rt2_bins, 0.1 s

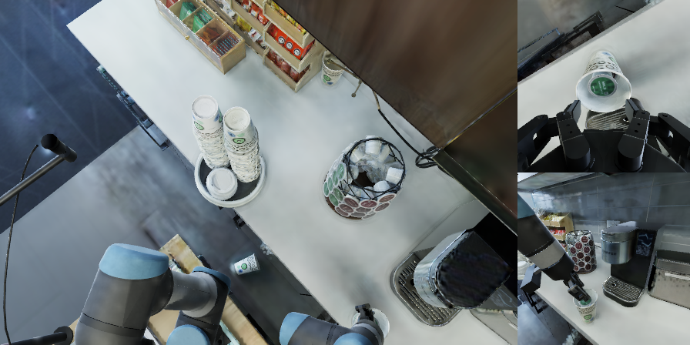R 400 -277 148, 37 -19 -91, 45 89 0, 61. Camera 245 -17 1240, 18 22 -96, 75 -66 -1

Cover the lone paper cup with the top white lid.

0 128 128 131 128 128 128 0
